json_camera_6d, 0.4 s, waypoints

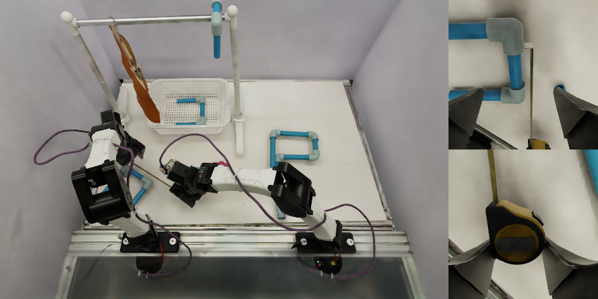R -116 168 963, -36 24 90, 53 -74 41, 54. L -352 59 979, -20 37 91, 54 -73 42, 86. Camera 967, 0 -49 -87
{"right": {"position": [-0.116, 0.168, 0.963], "rotation": [-0.765, -0.630, -0.137, 0.535, -0.739, 0.410], "gripper": 0.054}, "left": {"position": [-0.352, 0.059, 0.979], "rotation": [-0.816, -0.576, 0.054, 0.542, -0.728, 0.419], "gripper": 0.086}}

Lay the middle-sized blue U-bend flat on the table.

{"right": {"position": [-0.122, 0.176, 0.986], "rotation": [-0.765, -0.630, -0.137, 0.533, -0.738, 0.413], "gripper": 0.030}, "left": {"position": [-0.352, 0.059, 0.979], "rotation": [-0.815, -0.576, 0.054, 0.543, -0.728, 0.419], "gripper": 0.086}}
